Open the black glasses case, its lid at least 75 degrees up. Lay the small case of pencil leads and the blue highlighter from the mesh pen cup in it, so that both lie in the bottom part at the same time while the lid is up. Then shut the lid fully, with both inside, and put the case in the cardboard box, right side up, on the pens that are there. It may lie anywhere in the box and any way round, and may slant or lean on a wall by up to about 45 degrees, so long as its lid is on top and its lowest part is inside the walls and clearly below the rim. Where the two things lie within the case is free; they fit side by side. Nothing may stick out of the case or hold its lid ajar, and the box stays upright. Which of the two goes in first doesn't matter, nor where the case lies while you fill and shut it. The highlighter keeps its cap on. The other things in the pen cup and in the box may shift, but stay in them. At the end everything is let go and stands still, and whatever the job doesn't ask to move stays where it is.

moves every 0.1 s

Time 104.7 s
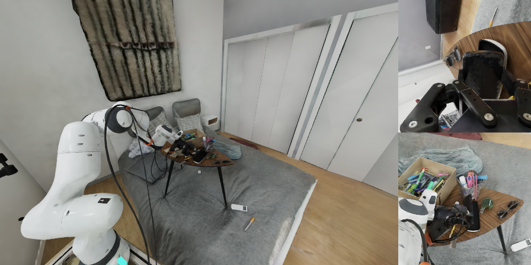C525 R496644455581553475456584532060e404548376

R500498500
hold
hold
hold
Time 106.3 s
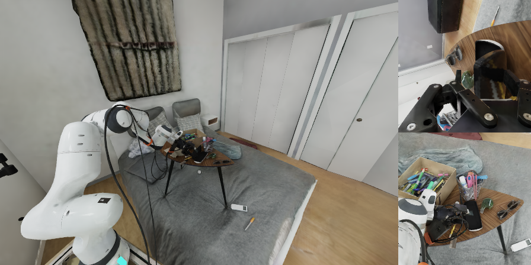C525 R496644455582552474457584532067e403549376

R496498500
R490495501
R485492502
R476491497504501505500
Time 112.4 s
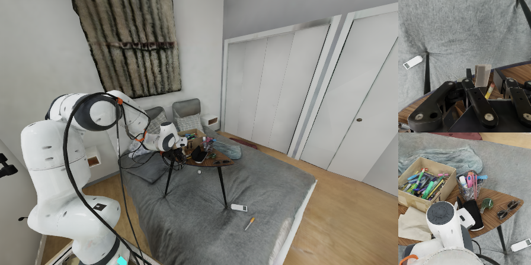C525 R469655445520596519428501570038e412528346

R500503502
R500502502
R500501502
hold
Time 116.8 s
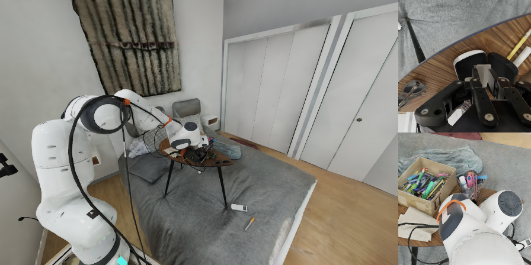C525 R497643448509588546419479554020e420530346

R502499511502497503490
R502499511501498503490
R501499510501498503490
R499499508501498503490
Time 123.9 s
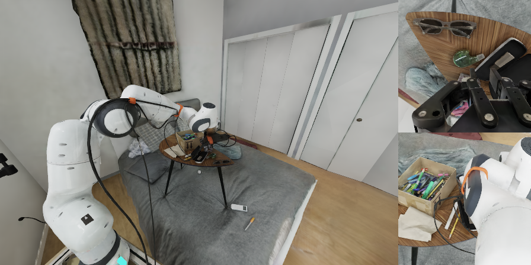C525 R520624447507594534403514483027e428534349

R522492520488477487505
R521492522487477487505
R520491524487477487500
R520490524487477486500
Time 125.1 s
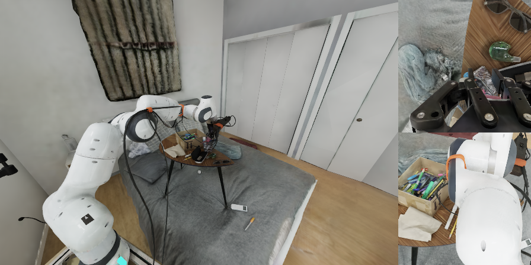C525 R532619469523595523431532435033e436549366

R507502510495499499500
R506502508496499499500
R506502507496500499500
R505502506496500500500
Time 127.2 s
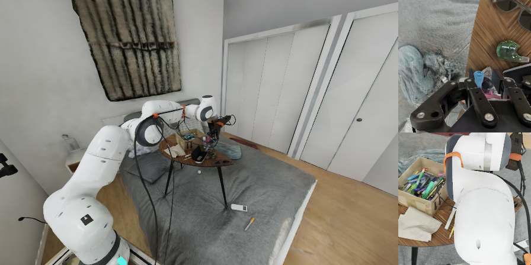C525 R534620474523595519432530434033e440557371

R501512505
R502512506
R503511506
R504509507
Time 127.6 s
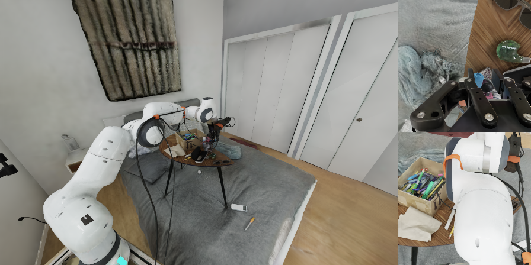C525 R534624475522596518431529433033e440559372

R504508507
R504507507
R504505506
R503502506
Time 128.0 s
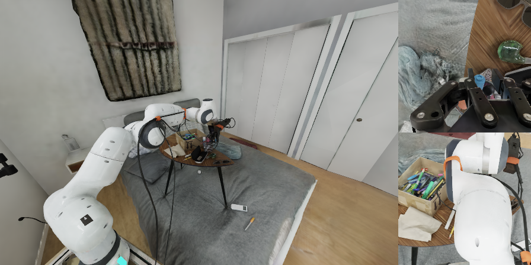C525 R534626475522596518431529433033e441560373

R503500505
R502499504
R502500504
R502500503
R502500503
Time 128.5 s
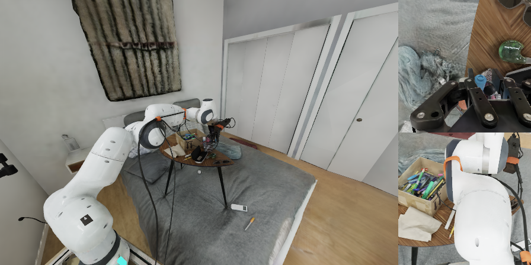C525 R535626476522596518431529433033e441561373

R502500503
R501500503
R500501502
hold
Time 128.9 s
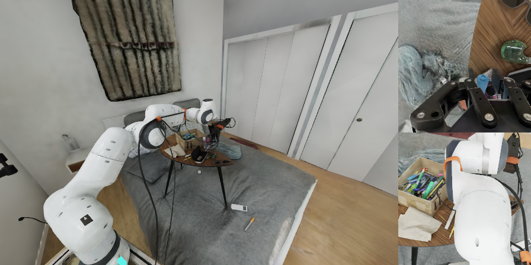C525 R535626477523595519432530433033e441561373

hold
hold
hold
hold
R499500499500500501467
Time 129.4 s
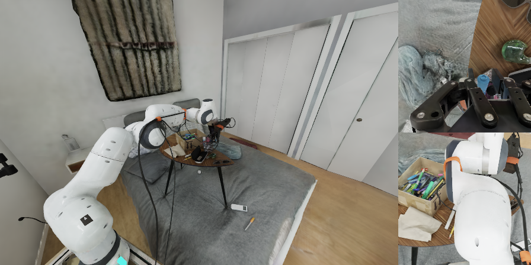C525 R535626477523595519432530433032e441561373

R499500499500500501467
R499500499500500501469
R499500500500500501480
R499500500500500501482
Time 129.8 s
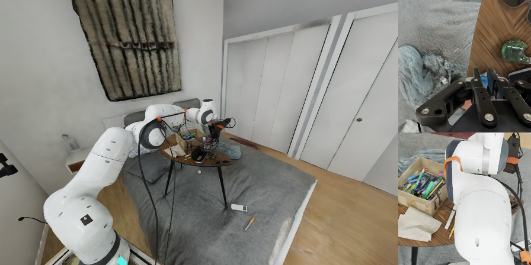C525 R535626477523595519432530434017e441561373

R499500500500500500482
R499500500500500500482
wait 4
R500499499
R500499498
R502497495
R504495493
R507493489
R509491486
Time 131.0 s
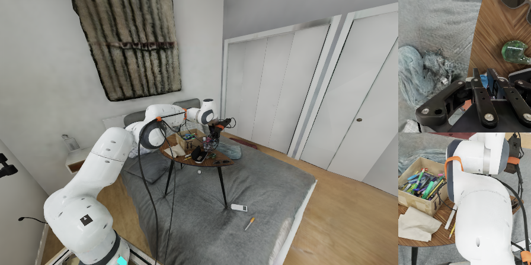C525 R536626476523595520431530434017e442561373

R511489483
R511489482
R510488480
R509488479
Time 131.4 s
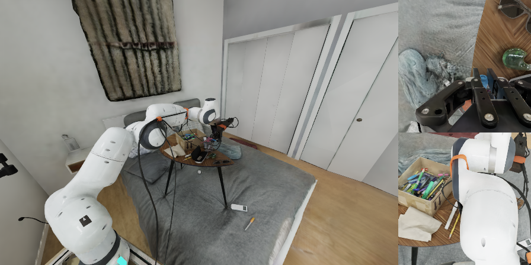C525 R540624473524595520430531436017e443560371

R509488477499497501490
R510487475498497501490
R511486472498497501490
R511485470498498501490
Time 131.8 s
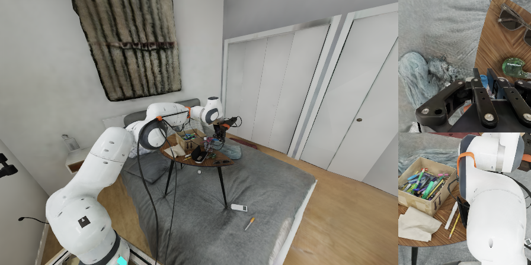C525 R545621468525595520431532436017e444559369

R511483469498498501490
R509483469498497502490
R507485472498497502490
R507479472498497502490
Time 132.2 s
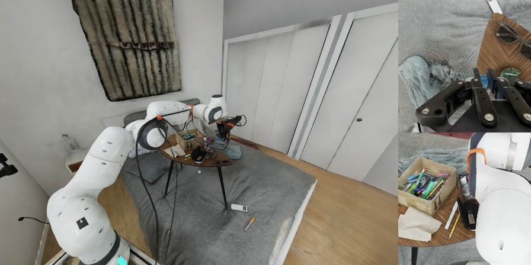C525 R550616462525595521430532436017e445557366

R507472471498497502490
R503477477498497502490
R500482484498497501490
R497490491498497501490
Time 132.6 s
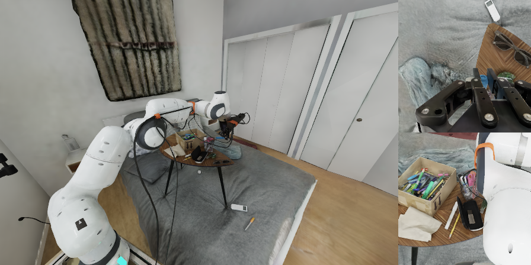C525 R552611457524595521430532436017e446554364

R496496494498497501490
R496498495498497501490
R496498495498497501490
R497497496
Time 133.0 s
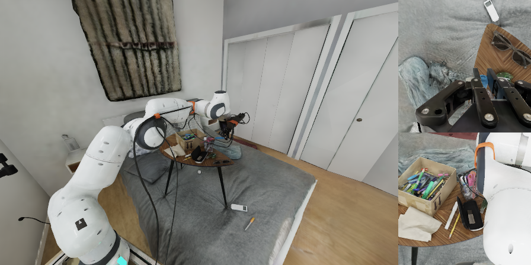C525 R552611456524595520431531435017e446554364

R498496497
R499496498
R500497498
hold
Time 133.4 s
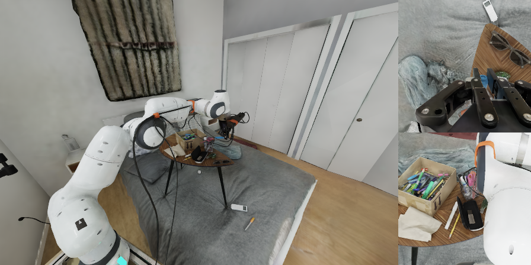C525 R551610455523595520432530433017e446554363

hold
R501502499
R501502499
R501502499
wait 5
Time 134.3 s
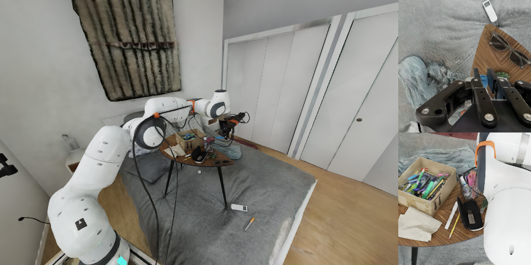C525 R551610455523595520432530433017e446554363

hold
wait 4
R498501499501503501490
R495503498501505501490
R488509492503511504490
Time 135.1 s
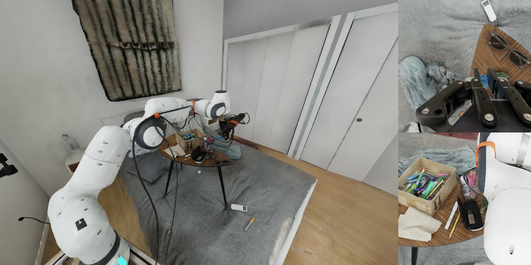C525 R551611455522596519430529434017e445553363

R481513487505517505490
R475515483506521507490
R469515479507524508490
R466515477508525509490
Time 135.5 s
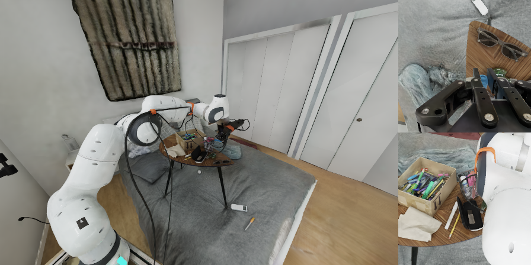C525 R547616452519596520420527447017e442549361

R464515476508526509490
R462516477508526509490
R461517479508526508490
R459518484508526508490
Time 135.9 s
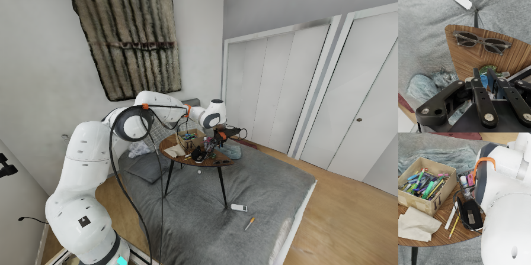C525 R537623446515596523406521473017e436541356

R457518487508526508490
R456518492508526508490
R455518495508525508490
R454518499508525508490
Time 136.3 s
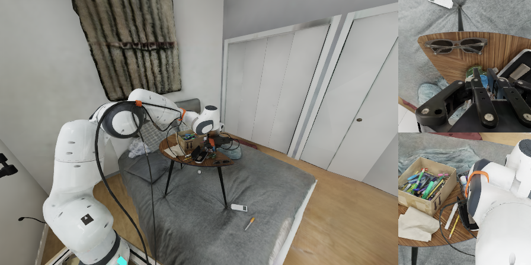C525 R526631444512596526401513498017e430536352

R453517501508525508490
R453517503508526508490
R454517504508526508490
R456517505508525508490
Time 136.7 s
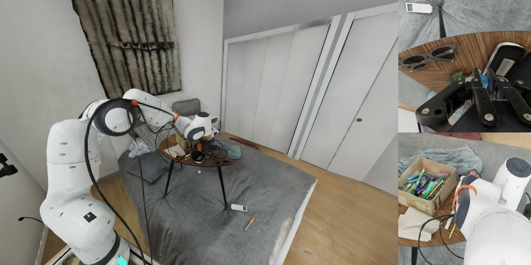C525 R513638445510595530403503523017e426534351

R459516504507523507490
R470510503505517505490
R478510504504512503490
R485509506504509502490
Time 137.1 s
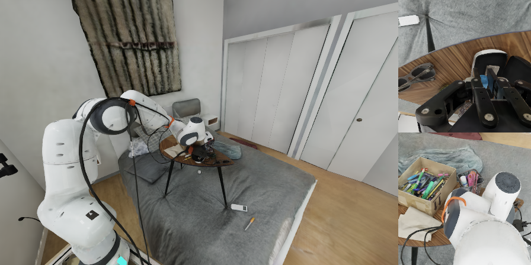C525 R505644446509594532407497537017e423533350

R488510507504508501490
R492506507503506500490
R494506509502504500490
R497506510502503499490
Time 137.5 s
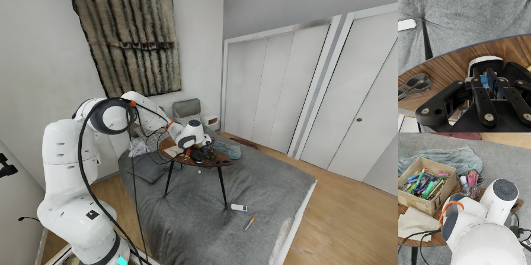C525 R502648446509594533409494541017e422533351

R499507511502502499490
R500508511
R500509511
R501509511
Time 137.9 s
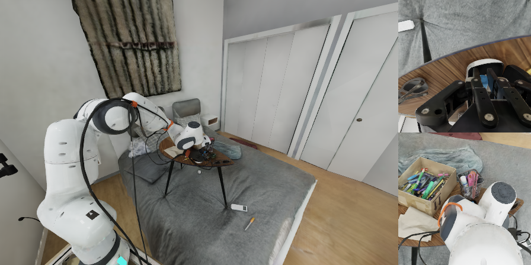C525 R501650446509594533410494543017e423533352

R502509511
R502506510
R502503509
R502502509
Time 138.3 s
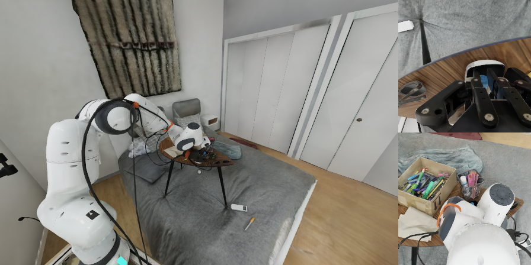C525 R501652447510594533410494543017e423534353

R503501508
R503500509
R503499509
R503499508
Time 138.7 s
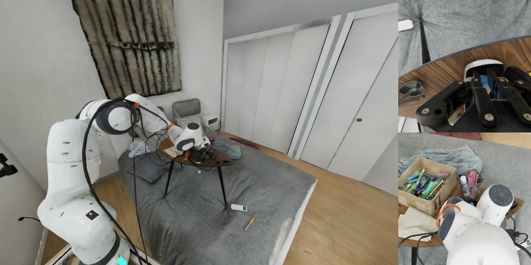C525 R501652448510593534410494543017e423534353

R503499506
R504499504
R503499503
R502499502
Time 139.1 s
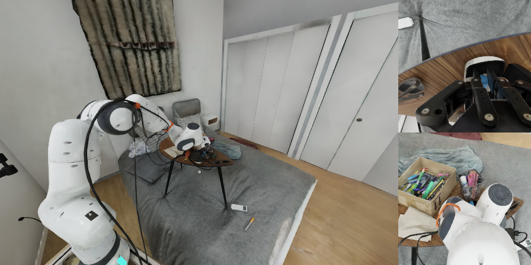C525 R501652449511593535410494543017e424535354

hold
hold
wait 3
R499500497499501500490
R499500495499503500490
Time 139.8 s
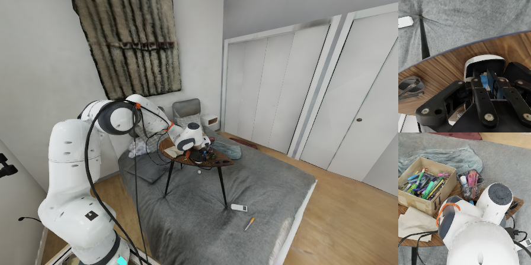C525 R502652449511593535410495543017e424535354

R499500495499503500514
R499500495499503500508
R499500495499503500508
R499500495
